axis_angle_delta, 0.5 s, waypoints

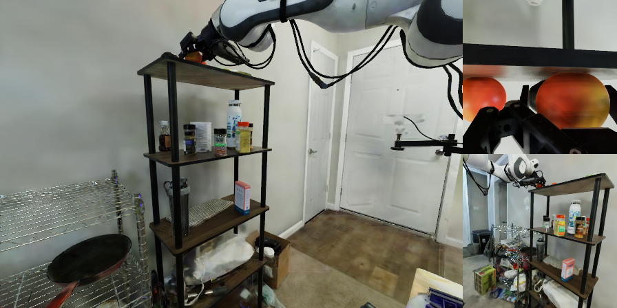R 791 169 371, 89 20 -41, -21 98 0, 77. Camera 126 541 149, 74 -65 -17, -66 -75 1

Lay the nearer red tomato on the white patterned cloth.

position: -0.2 -0.1 -0.1; rotation: -0.32 0.52 -0.79 0.2; gripper: 7.6
